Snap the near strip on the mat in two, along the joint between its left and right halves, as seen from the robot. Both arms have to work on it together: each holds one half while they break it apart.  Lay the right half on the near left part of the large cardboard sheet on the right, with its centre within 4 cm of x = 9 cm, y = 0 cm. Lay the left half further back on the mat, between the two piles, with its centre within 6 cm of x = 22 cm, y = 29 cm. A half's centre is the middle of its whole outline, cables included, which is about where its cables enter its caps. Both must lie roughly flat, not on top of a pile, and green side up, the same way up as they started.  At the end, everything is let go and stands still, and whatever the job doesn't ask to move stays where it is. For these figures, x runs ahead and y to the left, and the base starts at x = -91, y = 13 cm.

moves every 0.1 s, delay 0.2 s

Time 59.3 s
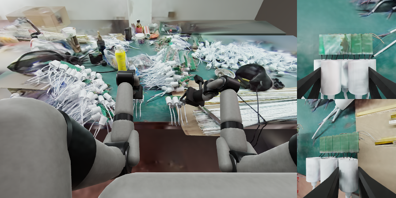C545 R544637381450575544585553505026e562597283 L481639393508585553600493496062e480593289

R522507506500496495490 L491506519500498504490
R509505503500497498490 L496502512501499503490
R507507501 L498503509
R506508502 L497507509
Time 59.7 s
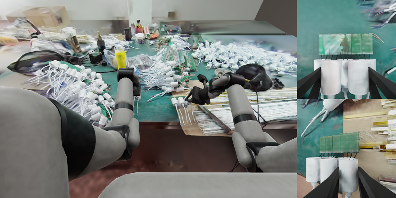C545 R552639384452578540587548510026e573591286 L477641401502585553600498498062e480586296

R505508501 L496507506
R502507500 L497505503
R498505500e507495501 L499505503
R498507499e507495500 L499506501
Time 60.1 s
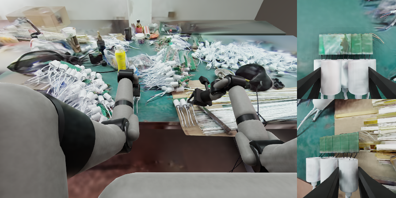C545 R555642384453578540587548509026e575590287 L476644403502585553600499498062e479583298

R501505499 L499504500
R502504500 L499503501
R499505500 L500505501
R499505499 L500504501
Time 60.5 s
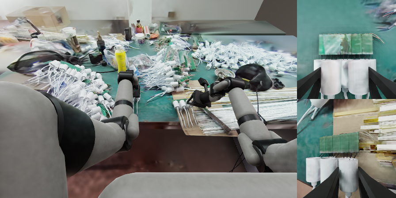C545 R555645384452578540587549510026e576589287 L476647404502584554600499498062e479582299

R499503498 L500502501
R498502499 L499503499
R498502499 L499503499
R498502498 L500502499
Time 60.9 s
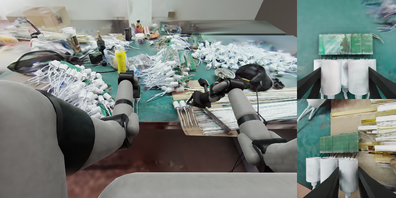C545 R555646385452578540587548510026e576589287 L476648404502584554600499498062e479581300

R498502498 L499503498
R498502498 L499503498
R499501499 L499502498
L499501498
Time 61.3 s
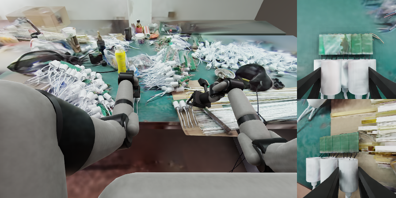C545 R555646385452578540587548510026e577589287 L476648404502584554600499498062e479581300

L500501499
hold
hold
hold
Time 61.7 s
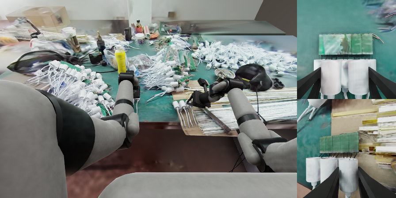C545 R554646385452578540587548511026e577589287 L475648404501584554600500498062e480581300

hold
R500499500500499500514 L500499500500500500514
R500499500500499499509 L500499500499500500509
R500499499500500499508 L500499500500500500509
